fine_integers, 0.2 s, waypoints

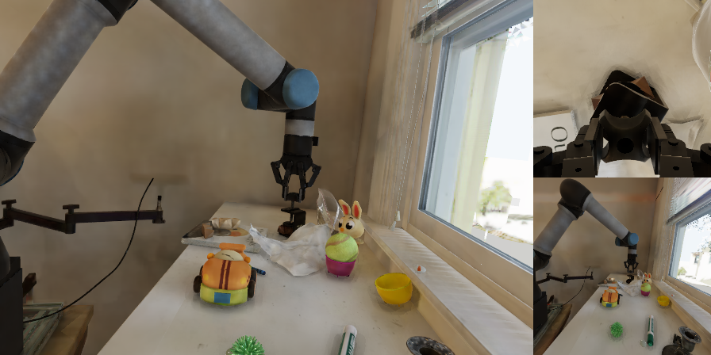R 620 249 113, 1 0 -100, 87 -49 1, 30. Camera 327 -557 267, 26 96 -13, 97 -25 9
62029,24859,11313,27078,15818,149,2992

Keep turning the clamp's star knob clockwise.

61838,24825,11104,29672,10302,47,5596
